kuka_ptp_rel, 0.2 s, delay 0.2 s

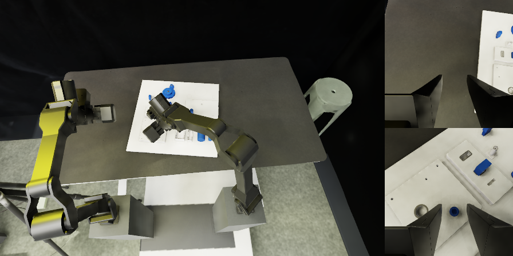R joints 42 108 70 -19 0 0, 346 54 45, 41 36 -84, 66 -75 0, 32. L joints 6 73 65 -47 3 5, 330 277 181, 57 0 -82, 1 -100 0, 32. Camera -115 -49 865, 47 -3 -88, -8 -100 0

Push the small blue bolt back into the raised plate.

R: PTP_REL {A1 0.07, A2 0.17, A3 -0.50, A4 0.68, A5 0.04, A6 0.06}
R: GRIP(32.2)
L: GRIP(31.7)
